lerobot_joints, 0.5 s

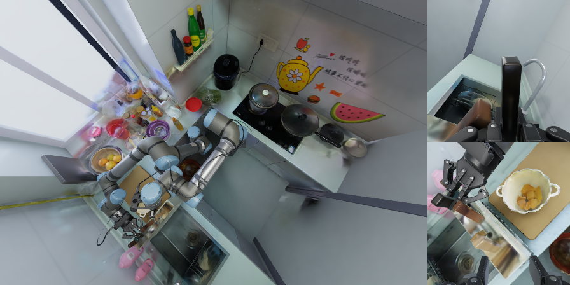R joints -305 -115 -58 -68 86 47, -549 370 419, -34 37 -86, 94 16 -30, 50. L joints -139 -53 65 -73 344 -144, -746 477 314, -64 -73 -22, -74 53 41, 17. Camera -372 -5 1201, 27 3 -96, 2 -100 -3
{"right_j1.pos": -305.5, "right_j2.pos": -114.5, "right_j3.pos": -58.1, "right_j4.pos": -68.0, "right_j5.pos": 85.8, "right_j6.pos": 47.0, "right_grip.pos": 57, "left_j1.pos": -139.3, "left_j2.pos": -53.2, "left_j3.pos": 64.9, "left_j4.pos": -73.1, "left_j5.pos": 343.5, "left_j6.pos": -144.3, "left_grip.pos": 20}

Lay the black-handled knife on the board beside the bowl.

{"right_j1.pos": -305.5, "right_j2.pos": -114.5, "right_j3.pos": -58.1, "right_j4.pos": -68.0, "right_j5.pos": 85.8, "right_j6.pos": 47.0, "right_grip.pos": 57, "left_j1.pos": -139.3, "left_j2.pos": -54.2, "left_j3.pos": 61.2, "left_j4.pos": -68.6, "left_j5.pos": 343.6, "left_j6.pos": -144.3, "left_grip.pos": 0}
